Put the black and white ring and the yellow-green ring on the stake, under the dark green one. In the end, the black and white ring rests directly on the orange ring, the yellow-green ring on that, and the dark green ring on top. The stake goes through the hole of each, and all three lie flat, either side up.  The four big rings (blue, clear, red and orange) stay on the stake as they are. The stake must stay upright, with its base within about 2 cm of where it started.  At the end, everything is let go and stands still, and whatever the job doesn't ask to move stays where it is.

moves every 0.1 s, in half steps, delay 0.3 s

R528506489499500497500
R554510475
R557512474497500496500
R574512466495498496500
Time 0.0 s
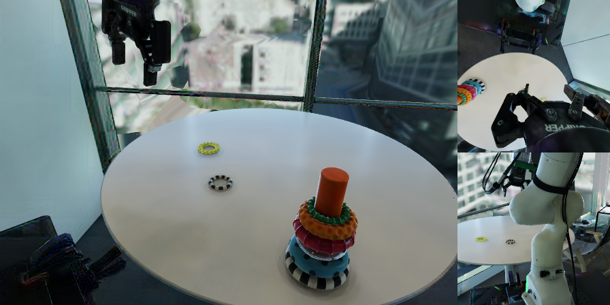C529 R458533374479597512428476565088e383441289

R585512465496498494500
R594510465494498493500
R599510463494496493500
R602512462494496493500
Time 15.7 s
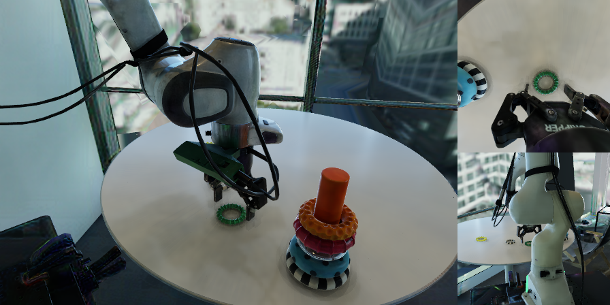C529 R502606373500600500426500567088e432455333

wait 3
R497464507
R495428515
R489422541
R484428566
R477446580
R476474588
R479494585495504497500
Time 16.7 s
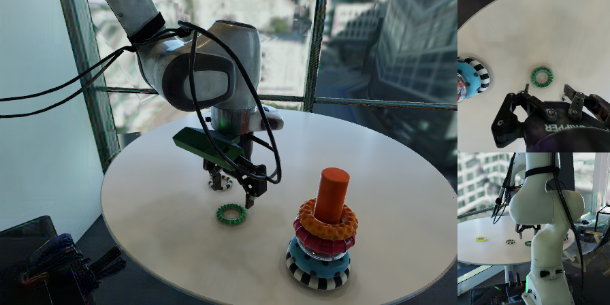C529 R500596378498600501425498566088e428453331

R486506575495504497500
R494514564495504497500
R503518546495504497500
R507526537495506497500
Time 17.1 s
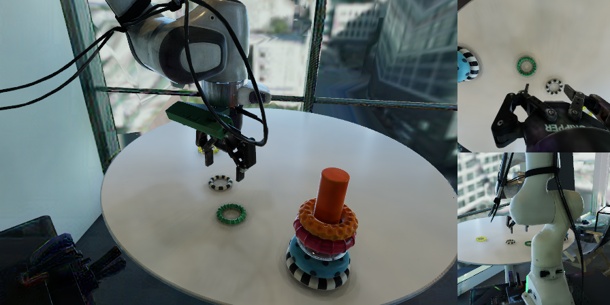C529 R495591392498600502424497565088e424451333

R508528530495506497500
R506530529495504497500
R506530529495504497500
R507528528495504496500
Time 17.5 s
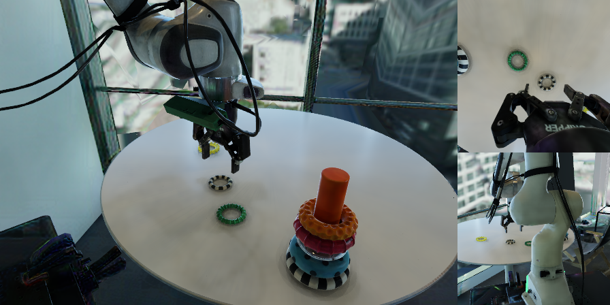C529 R494592397498600502425497566088e425453335

R507526528495504496500
R507526528495504496500
R508526526495504496500
R508522521495504496500
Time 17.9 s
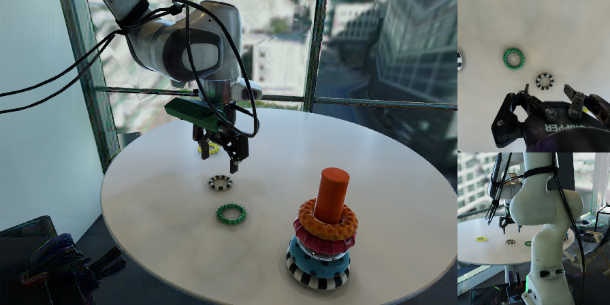C529 R493593400498600501424497565088e426454337

R510520516495504496500
R510518511495504496500
R511516510495504496500
R511516510497504496500
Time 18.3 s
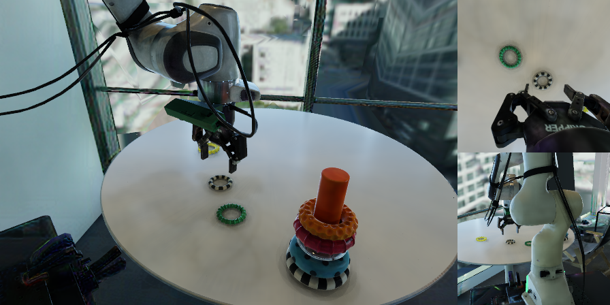C529 R493594401498600501424498565088e426455338

R511516510497504496500
R509514509497504496500
R506512507
R505508504
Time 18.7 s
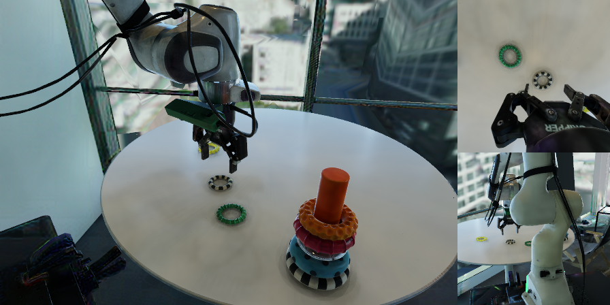C529 R493595402498600501425498566088e426455339

R504502502
R505498498
R504496497
R504496497
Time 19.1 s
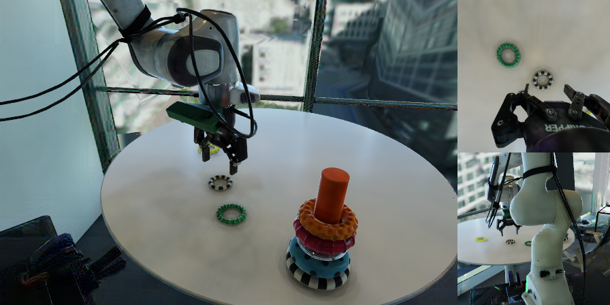C529 R493597403499600499426500567088e427457341

R502496496
R499498497
R499498497
R496498498
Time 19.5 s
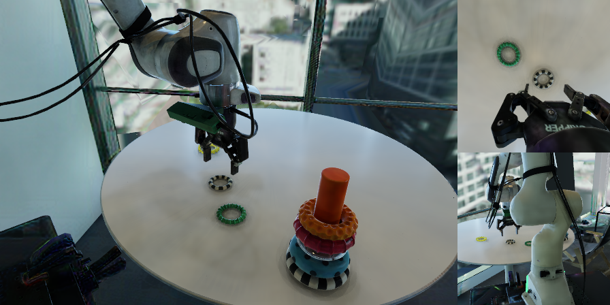C529 R494597403500600500426500567088e427457341

R496498498
R496498498
R497498496
R497498496
R497498496
R497498496
R497498496
R497498496
R497514496
R497526496
R497532496
R499538497
R502540501
R503540504
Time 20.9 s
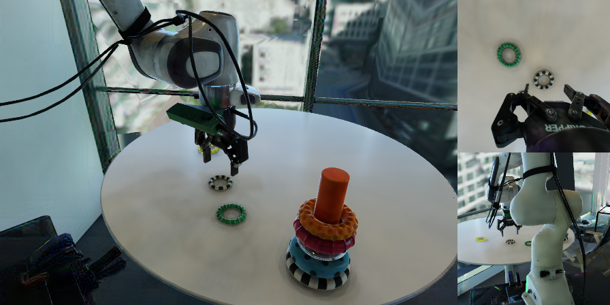C529 R494598402500600500426500567088e427457341

R504532506
R503530508
R503528508
R505530509
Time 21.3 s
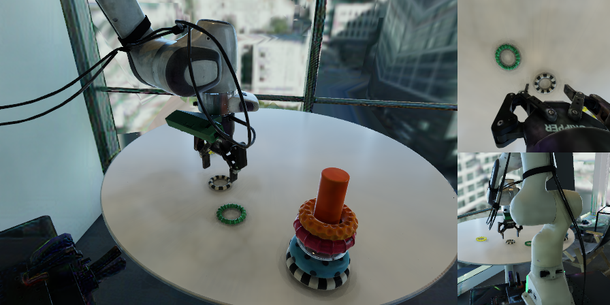C529 R493602401500600499426501567088e428458342

R504530511
R504526511
R504520511
R503516512
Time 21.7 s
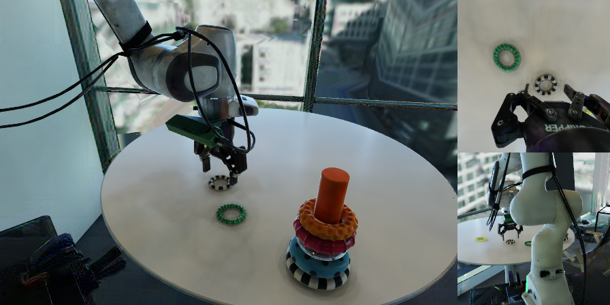C529 R493604401501600499426501567088e429459343

R503514512
R503512512
R503510512
R505506509
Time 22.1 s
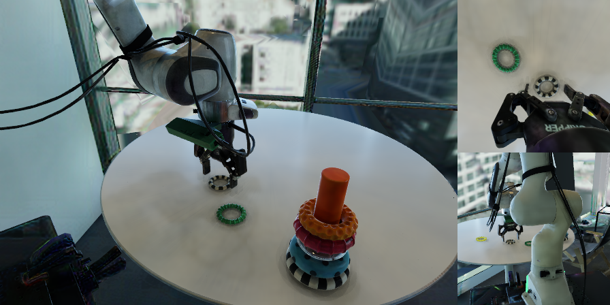C529 R493605401501600499426501567088e430460344

R505504504
hold
hold
hold
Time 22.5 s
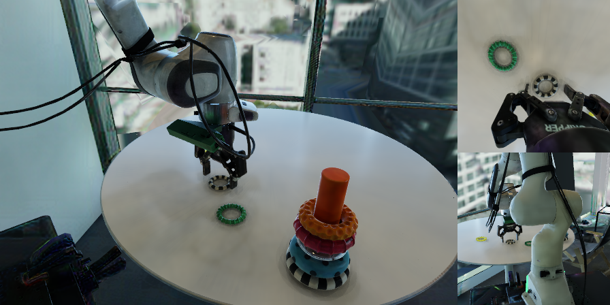C529 R494607402500600500426500567088e430461345

hold
R496498498
R496498500
R498498499
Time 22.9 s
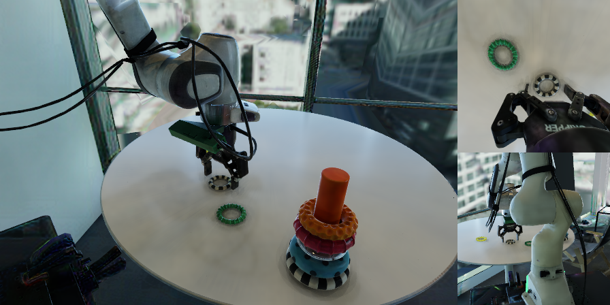C529 R494607402500600500426500567088e431461345

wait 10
R498498499500500500460
R498498499500500500460
R498498499500500500460
R498498499500500500460
R498498499500500500460
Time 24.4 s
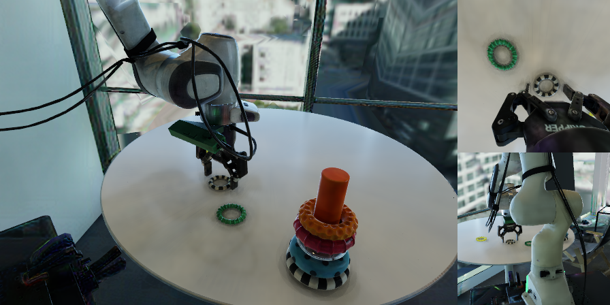C529 R494607402500600500426500567075e431461345

R497500496500500500460
R497500496500500500460
R497500496500500500460
R497500496
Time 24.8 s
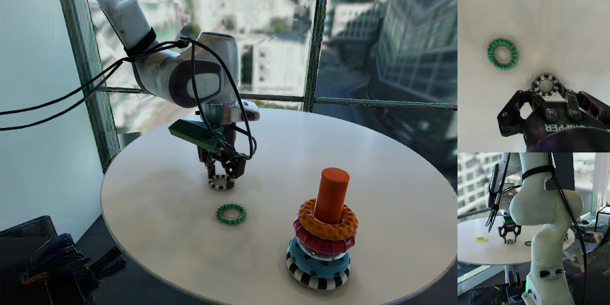C529 R494606403500600500426500567061e431461345

hold
hold
hold
R500464500
R500430500
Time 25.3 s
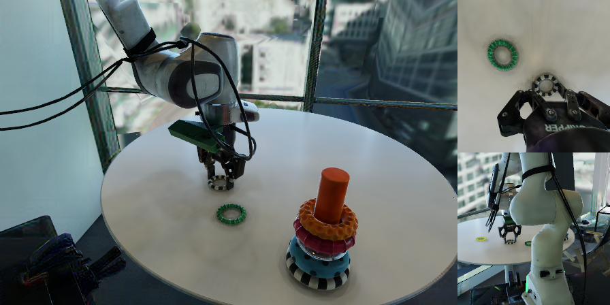C529 R494607402500600500426500567061e431461344

R502390496
R502360490
R507348477
R510346465
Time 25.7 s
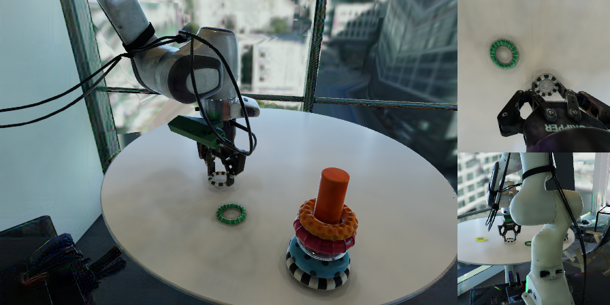C529 R494598403499600501426499567061e427457340

R520356448
R531368435
R544388417
R557402403494498499490
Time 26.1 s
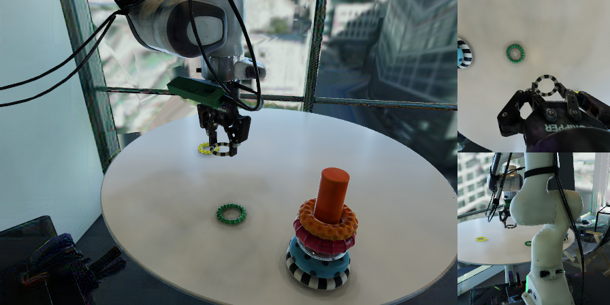C529 R496577401499600502426498567061e421450331

R562428403494498499490
R561446409495498497490
R560460420495498497490
R543476447494498499490
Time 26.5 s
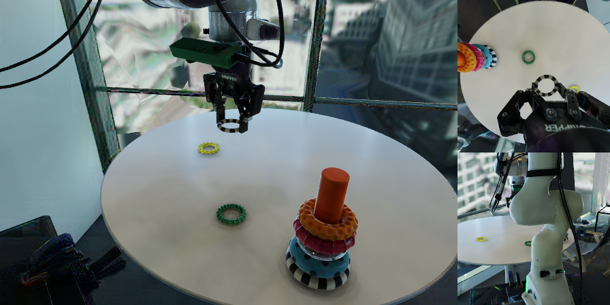C529 R503560388499600502426498568061e416445322

R545482448494496499490
R552484443494496499490
R562482430495498497490
R553484445495498497490
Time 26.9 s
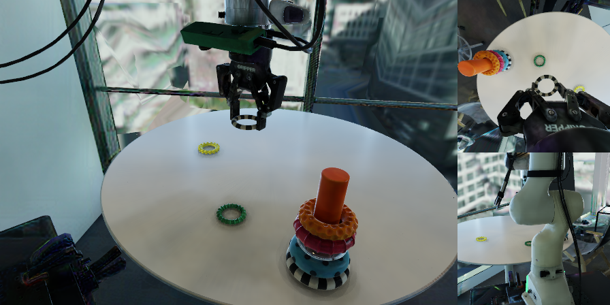C529 R509556378499600503427497568061e415443317

R554484442494498499490
R555484440494498499490
R564484431494498499490
R554488446494498499490
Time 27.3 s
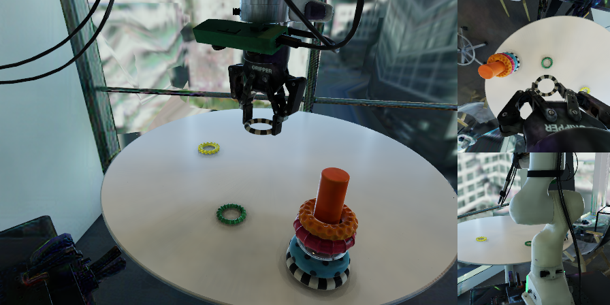C529 R515554368499600503427498568061e416443315

R556488443494498499490
R560490440494498499490
R568490431494498499490
R558494448494498499490
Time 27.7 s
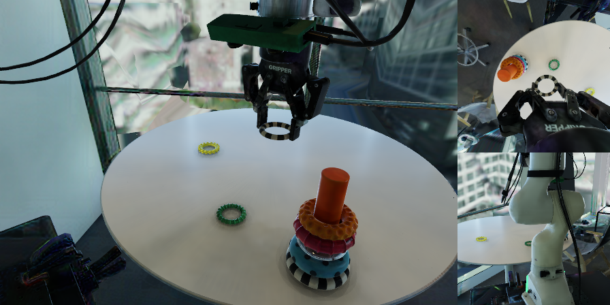C529 R521552358500600502426498568061e417443314

R562500445493498501490
R562502450495498502490
R562504448495498502490
R561506451
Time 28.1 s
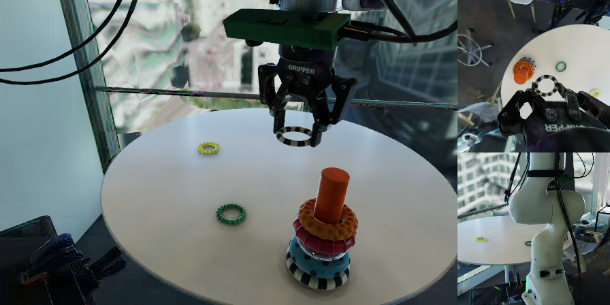C529 R527550348500600502426499568061e418444313

R550506469
R543514480
R536520489
R533524491
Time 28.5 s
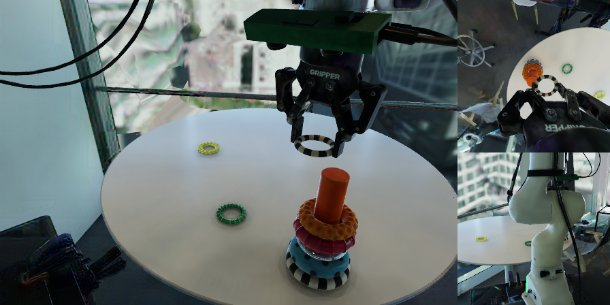C529 R531550341500600502426499567061e421444313

R533524491
R535524492
R537522491
R539522492
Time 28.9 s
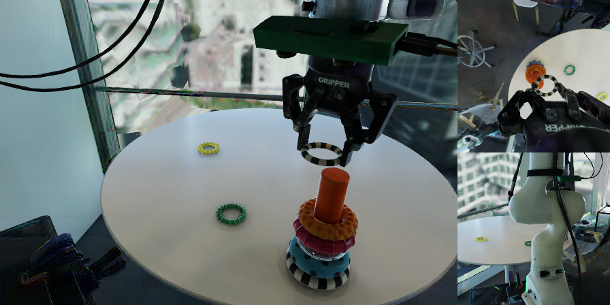C529 R532553339499600501426498567061e423445313

R539520492
R537516496
R537512497
R535508501
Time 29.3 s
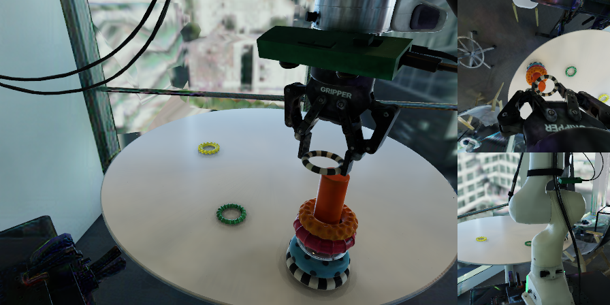C529 R533556338498600501426498567061e424446314

R535506501
R533506500
R533506500
R529506500
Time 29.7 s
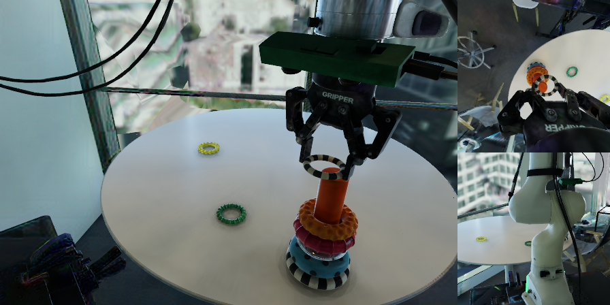C529 R533556338498600501426498567061e425446314

R520506500
R511504501
R504500500
hold
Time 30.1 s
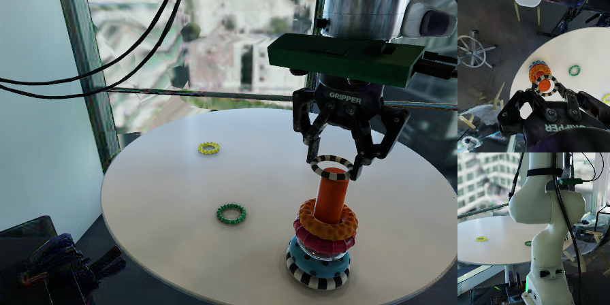C529 R537557338499600500426499567061e426447315

R496496500
R496496500
R493498501
R493498501
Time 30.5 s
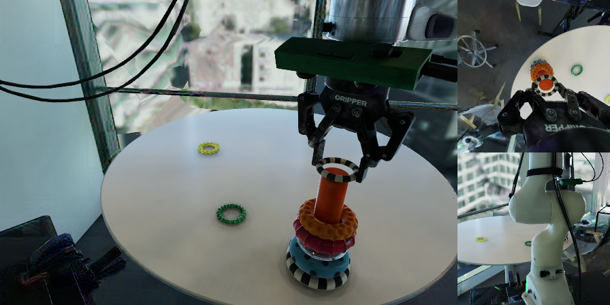C529 R538557338500600500426500567061e428448316

R493498501
R493498501
R493498501
R493498501
R494498499
R494498499
R494500499
R494500499
R494502499
hold
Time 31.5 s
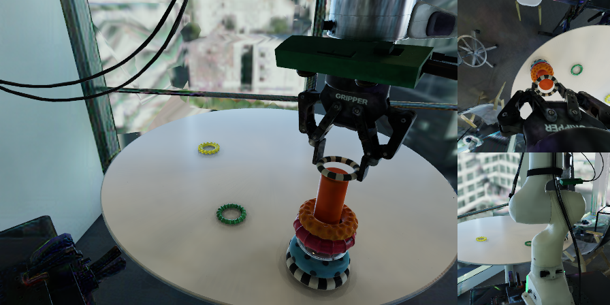C529 R538557338500600500426500567061e427448316

hold
hold
hold
hold
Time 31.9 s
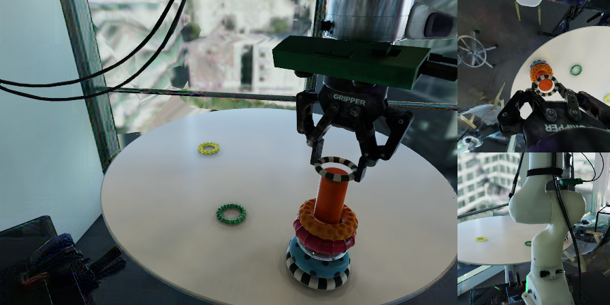C529 R537557338499600500426500567061e427447316

R505504503
R508508502
R511512501
R511518501
R513522502
R513524500
R513528500
R513530500
R513528500
R512528499
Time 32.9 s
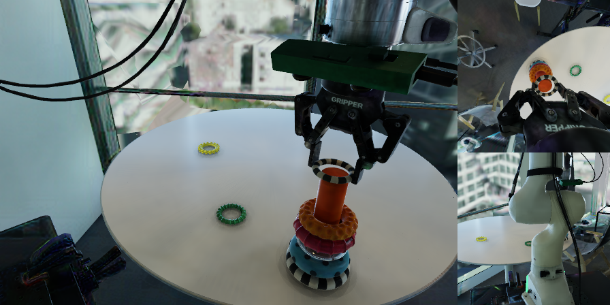C529 R537558338499600500426499567061e428448316

R511530501
R511528501
R511528501
R509530500
